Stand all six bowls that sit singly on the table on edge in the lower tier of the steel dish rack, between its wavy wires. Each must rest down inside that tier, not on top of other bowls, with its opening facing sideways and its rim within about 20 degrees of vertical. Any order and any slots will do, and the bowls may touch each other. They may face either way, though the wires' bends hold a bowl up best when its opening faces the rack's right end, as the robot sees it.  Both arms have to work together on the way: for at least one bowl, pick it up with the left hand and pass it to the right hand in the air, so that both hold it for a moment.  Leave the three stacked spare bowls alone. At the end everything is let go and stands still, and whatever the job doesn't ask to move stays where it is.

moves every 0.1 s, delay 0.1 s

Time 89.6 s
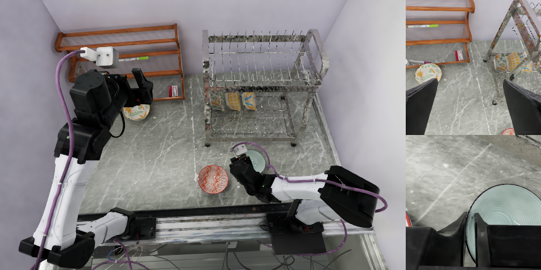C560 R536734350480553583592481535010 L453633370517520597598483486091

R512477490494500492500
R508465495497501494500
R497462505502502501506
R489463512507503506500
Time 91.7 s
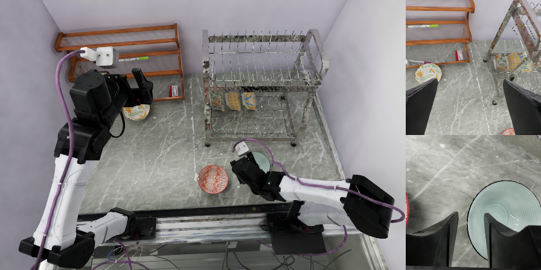C560 R540730345482562576588477540037 L453633370517520597598483486091

R497496501
R498498500
hold
hold
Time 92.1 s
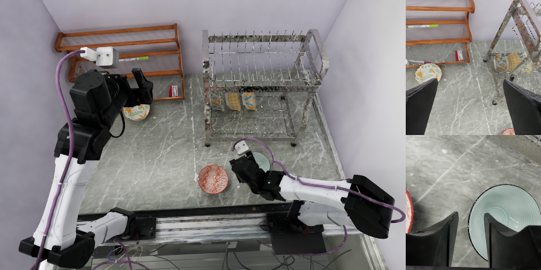C560 R539729346481561577589477540037 L453633370517520597598483486091

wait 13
R500499502504502504500
R499496505509505509500
R499501507511504509500
R501509508511502506500
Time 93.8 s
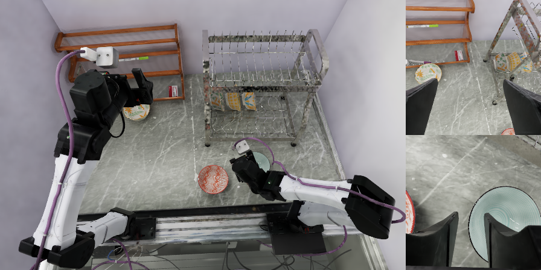C560 R539728346481558579591480537037 L453633370517520597598483486091

R498518507506498503500
R495523506502495501500
R500520503500497499495
R506516500499499498495
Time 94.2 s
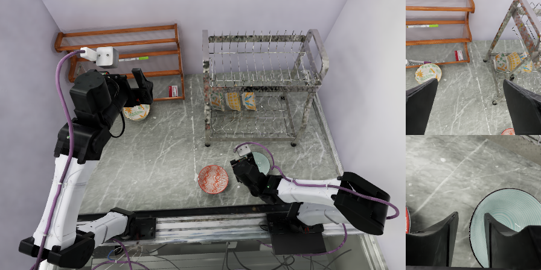C560 R538733348480554582591481536037 L453633370517520597598483486091

R507510498499500499492
R507509497499500499492
R507509497499499498492
R506509497499499498492
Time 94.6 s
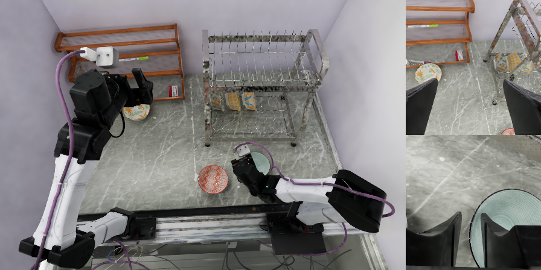C560 R538734348480554582591481536027 L453633370517520597598483486091

R506509497499499498492
R506509497499499498492
R505508497499499498492
R503507497499499499492
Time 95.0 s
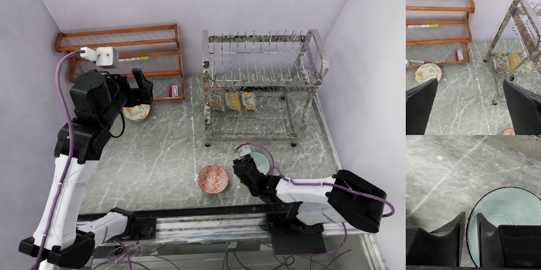C560 R539734349480554582592481535017 L453633370517520597598483486091

R503506497498499498493
R502506497498499498494
R502506496497499498495
R502507496497499499495
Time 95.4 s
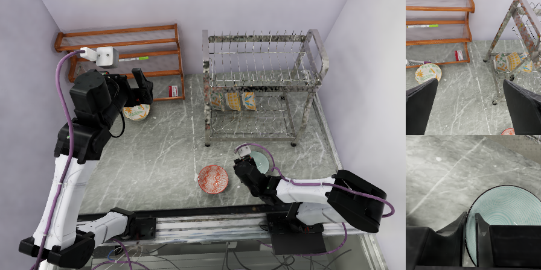C560 R539734349480553583592480535012 L453633370517520597598483486091

R502507496497499499495
R502507496497499499506
R502507495497499499500
R502507495497499499500
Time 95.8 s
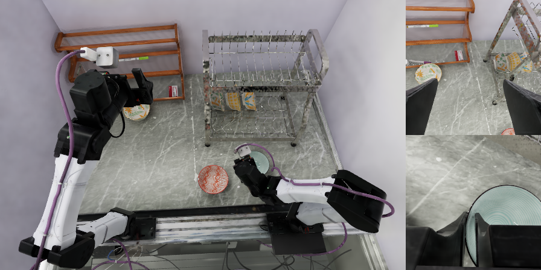C560 R539734349480552583591480535011 L453633370517520597598483486091

R502507495497499499500
R502506496497500499500
R502506496497500499500
R502506496497500499500
R502506496497500499500
R502502496497500499504
R502498496497500499500
R502493496497500499500
R502488496497500499500
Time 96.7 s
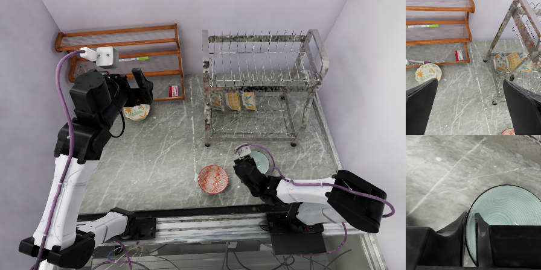C560 R539734349480553583591480536011 L453633370517520597598483486091

R501482497
R500476500
R498471502500501501504
R496466505
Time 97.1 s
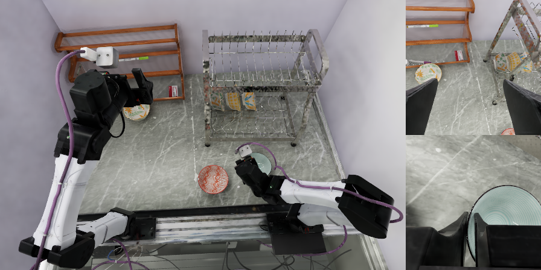C560 R541733346480557579590478538009 L453633370517520597598483486091

R494463507503502503504
R493460509505502504500
R492463511507503505500
R492467512508503505500
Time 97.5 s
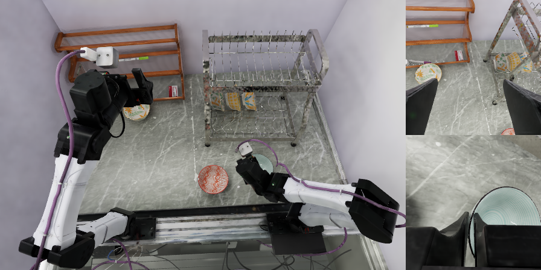C560 R542730345481562576589478540008 L453633370517520597598483486091

R491470513508503506500
R490470514509503506500
R488469515509503507500
R488468515509503507500
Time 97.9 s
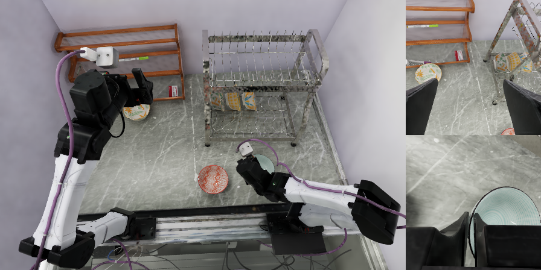C560 R543730344482563576589477540008 L453633370517520597598483486091

R489470514509503507500
R494478511508503505500
R499489507505502502500
R501496504503501500500
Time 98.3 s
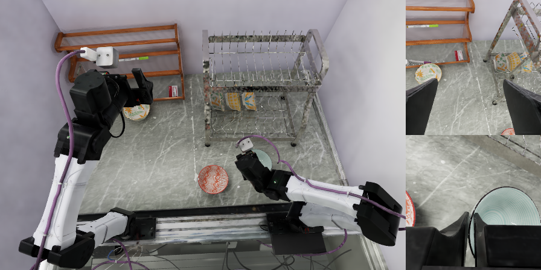C560 R540723347480556580591480537008 L453633370517520597598483486091

R500499502
hold
hold
hold
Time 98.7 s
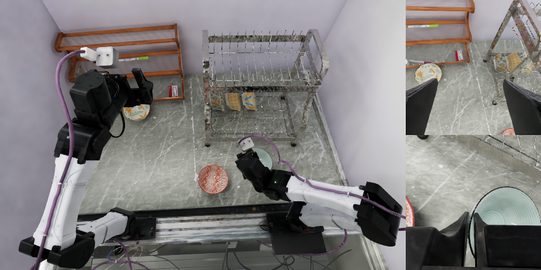C560 R540722348480555581591480536008 L453633370517520597598483486091

hold
R500502499
R501503499
R501503499
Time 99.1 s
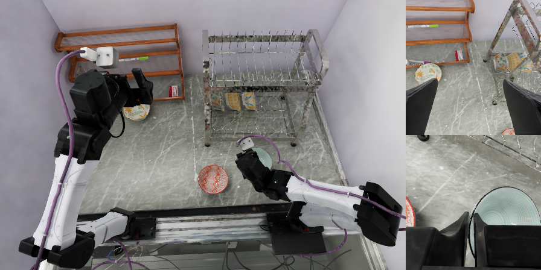C560 R540722348480555581591480536008 L453633370517520597598483486091

R501503499
R500503498
R500503498
R501503499
R501502499
R501502499
R500502499
R492495501498501512490
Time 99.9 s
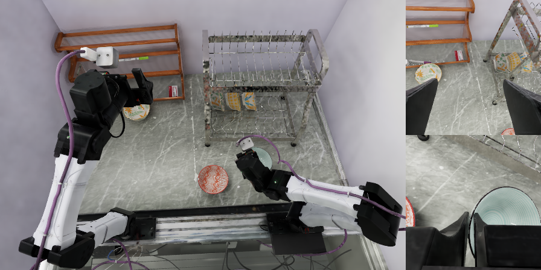C560 R540722348480555581591480536008 L453633370517520597598483486091

R483488503496501524492
R476474507495503540492
R472461511495505551492
R472452512496505557492
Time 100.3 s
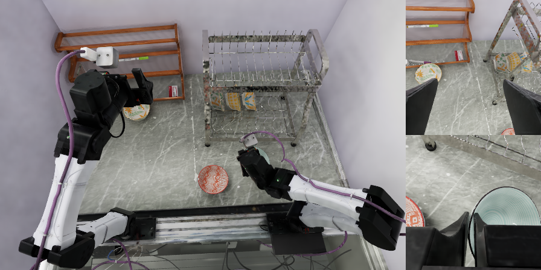C560 R538719350474553581594497533008 L453633370517520597598483486091

R472449511496503559492
R474448509496501559492
R475445509496500560492
R477441511496498561492
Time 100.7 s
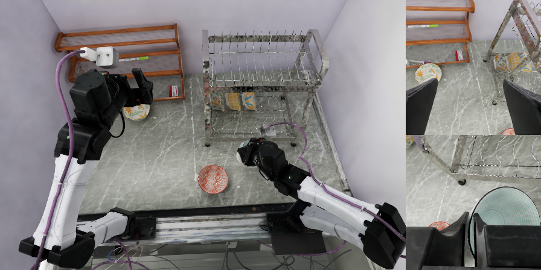C560 R535707355459539583587544522008 L453633370517520597598483486091

R478436513497497562492
R481435517497496562492
R482436519497494561492
R484443526496491557492
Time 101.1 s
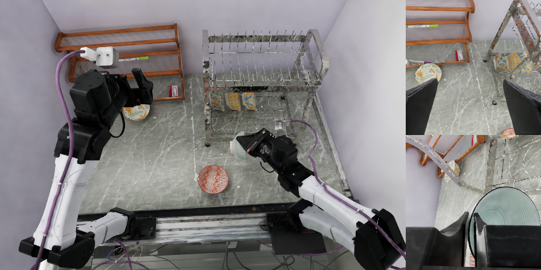C560 R533696362451522584556582512008 L453633370517520597598483486091

R487447531496489553492
R488459542499487539492
R488465550503484527492
R489467548509485514492
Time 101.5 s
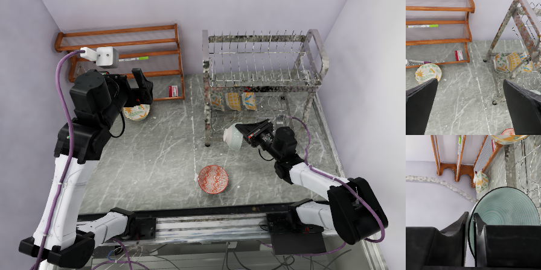C560 R533697375446516583522597496008 L453633370517520597598483486091

R492472541513487505493
R494476522511492502493
R496482511507495502493
R496482503505496503493
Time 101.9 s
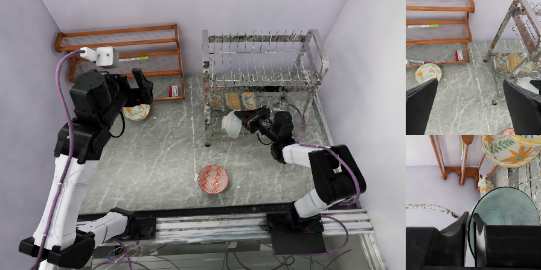C560 R533698389442513581518598497008 L453633370517520597598483486091

R496480502505496503493
R496479502505496503493
R496479501505496503493
R496479501505496503493
R496480501505496503493
R496481501505497503493
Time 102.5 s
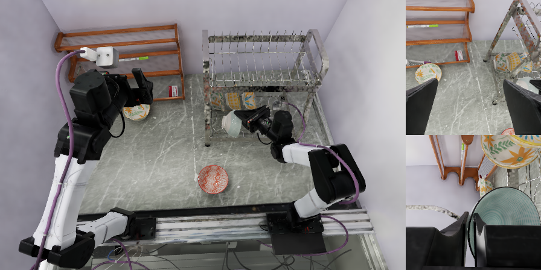C560 R533697390442513580518598498008 L453633370517520597598483486091

R496486499504497503493
R497490498503498502493
R498492498502499502493
R499493499
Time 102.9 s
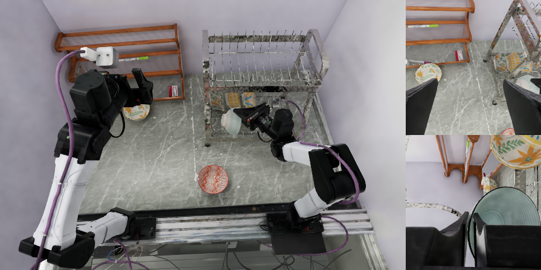C560 R532695390440510579517598501008 L453633370517520597598483486091

R500494500
R500495500
R500496500
R500497500
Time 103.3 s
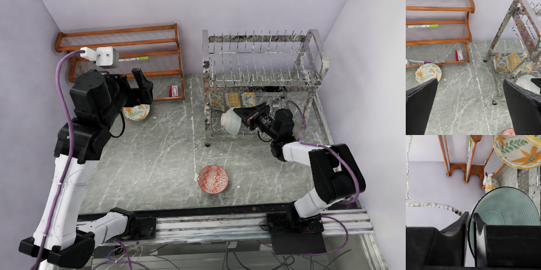C560 R532694390439509579516599501008 L453633370517520597598483486091

hold
hold
hold
hold
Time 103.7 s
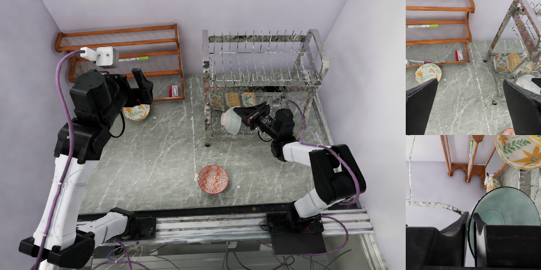C560 R532693390439508579516599502008 L453633370517520597598483486091

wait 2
R492500509502502504493
R485498518504505507493
R473506526503505509493
R463517529501503509493
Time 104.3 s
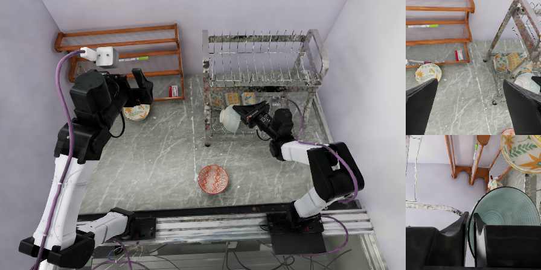C560 R530692392441503580512599505008 L453633370517520597598483486091

R469526523500501506493
R480528517500501502493
R491526509502500498493
R496524504503498496493
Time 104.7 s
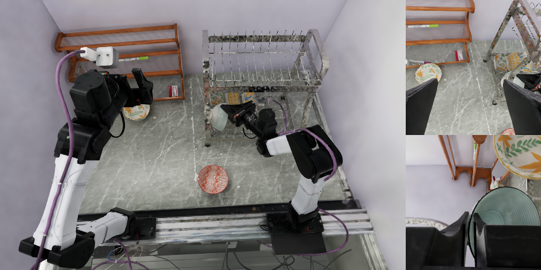C560 R520699398440502580508600504008 L453633370517520597598483486091

R498528502501498493493
R500535500498498490493
R503537502496500486493
R505539503494502483493
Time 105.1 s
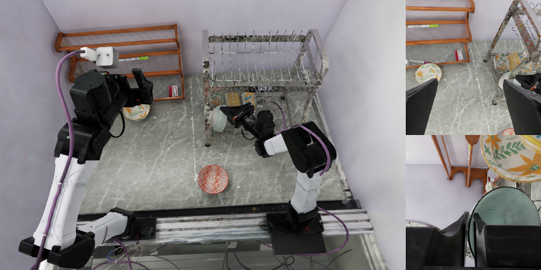C560 R520704399440503580511599505008 L453633370517520597598483486091

R502539502493503477493
R500537501492503472493
R498526500494502474493
R498524498494502475493
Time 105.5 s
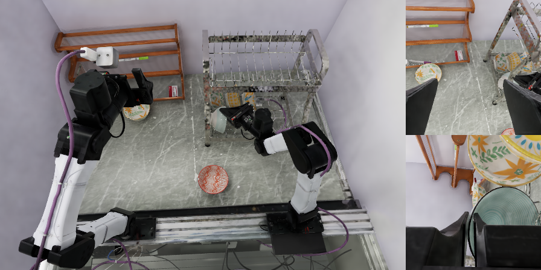C560 R519708400442511580525597504008 L453633370517520597598483486091

R497519495495500484493
R495510495497498492493
R497508495498498496493
R497507496498499497493
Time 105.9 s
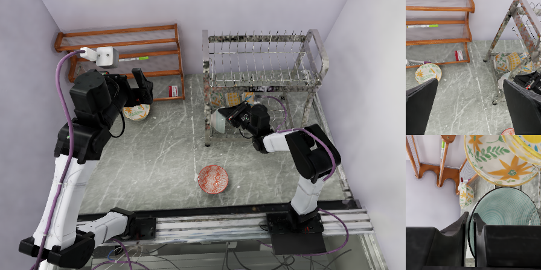C560 R518709400444519581536593503008 L453633370517520597598483486091

R497507496498499497493
R497507496498499497493
R497507496498499497493
R498507496498499497493
R498506497498499497493
R499505498
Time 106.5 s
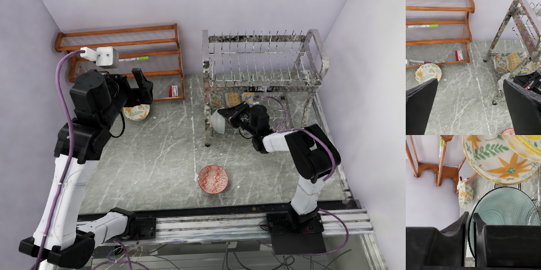C560 R518710400444520580537593503008 L453633370517520597598483486091

R499505498
R500505498
R500504498
R500505498
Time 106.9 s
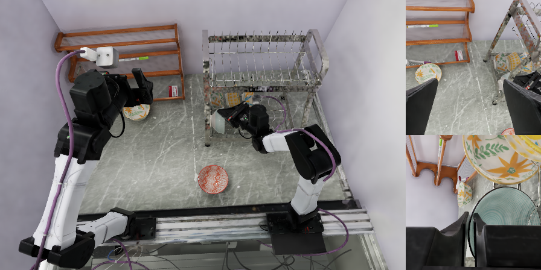C560 R518710400444521580538592503008 L453633370517520597598483486091

R500504499
R500504499
R500504499
R500504499
R501504499
R501504499
R501504499
R501504499
R500504499
R501504499
R501504499
R501504499
R500504499
R500502499500500500527
R499501499500499500527
R500501499500499500524
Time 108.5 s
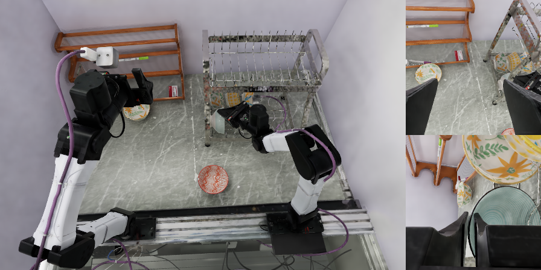C560 R518710400444521580539592503021 L453633370517520597598483486091

hold
hold
hold
hold
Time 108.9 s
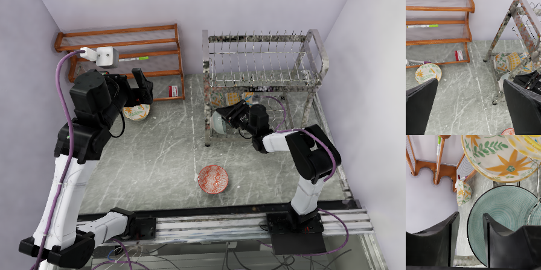C560 R517710399443522579539592503034 L453633370517520597598483486091

hold
R507499491500499499500
R514498480500497498500
R518496470504492494500
R518492466508489491500
R517493458518482485500
